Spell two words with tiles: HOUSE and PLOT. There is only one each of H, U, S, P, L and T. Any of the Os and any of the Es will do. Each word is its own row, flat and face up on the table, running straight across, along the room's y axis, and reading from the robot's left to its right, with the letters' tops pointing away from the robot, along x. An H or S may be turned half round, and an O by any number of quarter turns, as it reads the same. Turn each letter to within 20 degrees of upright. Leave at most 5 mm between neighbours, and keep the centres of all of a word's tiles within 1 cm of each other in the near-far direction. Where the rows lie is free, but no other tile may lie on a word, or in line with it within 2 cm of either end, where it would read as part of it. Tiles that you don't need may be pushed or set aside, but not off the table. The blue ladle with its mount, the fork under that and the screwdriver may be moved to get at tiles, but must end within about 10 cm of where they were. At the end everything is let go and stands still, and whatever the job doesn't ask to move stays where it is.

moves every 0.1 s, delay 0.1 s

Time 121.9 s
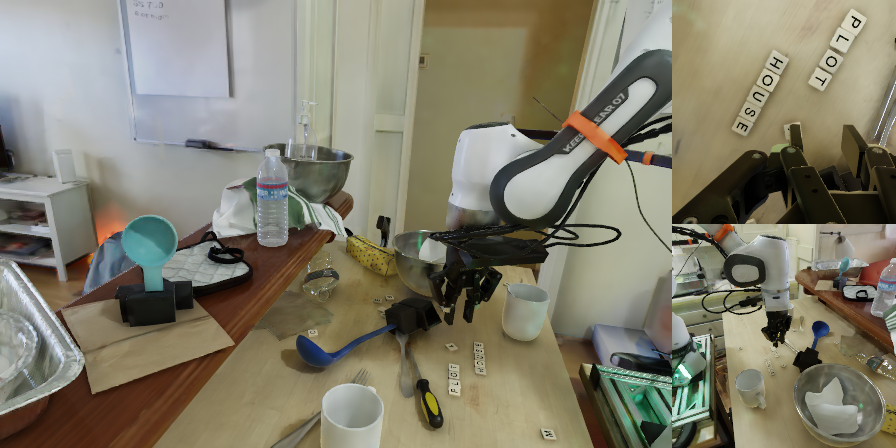C520 R562610420500600500403500477035e640471371

hold
hold
hold
hold
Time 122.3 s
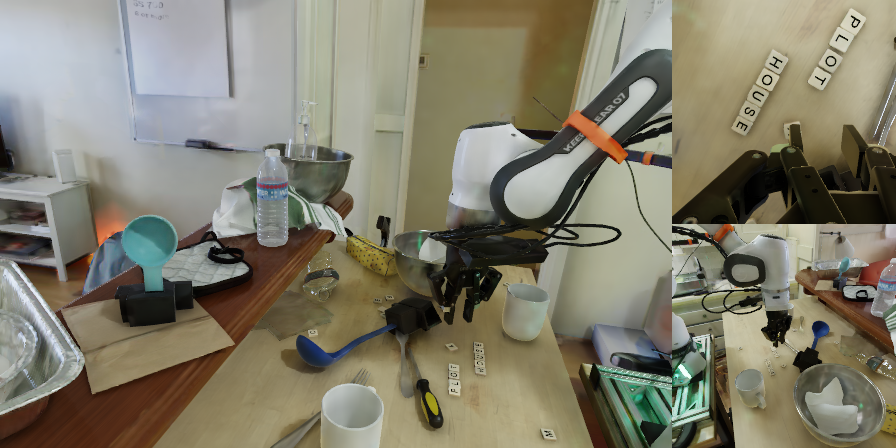C520 R562610420500600500403500477035e640471371

done
